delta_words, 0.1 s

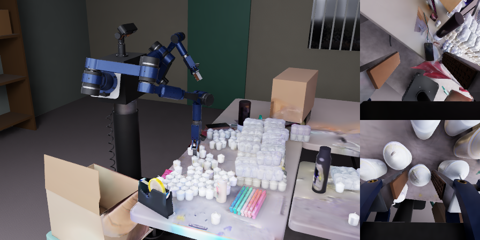R 88 814 1695, 0 100 0, -26 0 -96, 45. L 137 549 2318, 52 83 -19, 16 -31 -94, 75. Camera 847, 0 34 94, 100 0 0

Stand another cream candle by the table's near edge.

R up 15 away 1 tipaway 0 open 2
